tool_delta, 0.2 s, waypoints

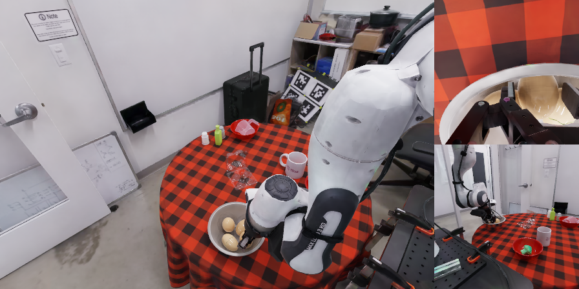R 54 718 369, -19 97 15, -63 0 -77, 57. Camera 760, -4 63 78, 100 7 0

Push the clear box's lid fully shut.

R498500496500500500500
